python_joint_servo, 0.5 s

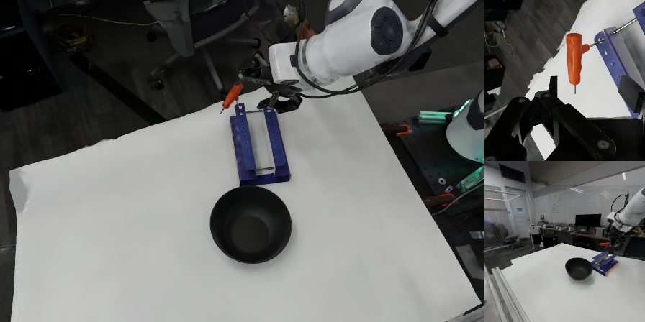R joints -9 0 0 -136 -71 158 5, 588 -118 184, 48 -44 -76, -56 51 -65, 70. Camera 745 427 840, -13 -50 -86, -97 25 0
arm.servo_j([-0.162, -0.009, -0.005, -2.370, -1.235, 2.753, 0.086])
arm.gripper.move(0.070)

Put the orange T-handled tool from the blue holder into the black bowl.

arm.servo_j([-0.175, 0.005, -0.001, -2.349, -1.264, 2.771, 0.110])
